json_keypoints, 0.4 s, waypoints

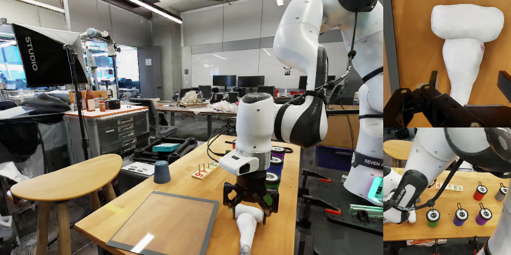R 339 342 48, 0 -3 -100, -97 -23 0, 72. Camera 251 832 426, 46 -86 -23, -88 -48 -1
{"arm": {"points": [338.4, 345.2, 168.2, 383.6, 352.4, 48.1, 293.8, 331.3, 48.5]}}

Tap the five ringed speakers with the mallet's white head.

{"arm": {"points": [339.5, 349.1, 136.3, 384.9, 358.6, 16.3, 294.0, 339.1, 16.4]}}
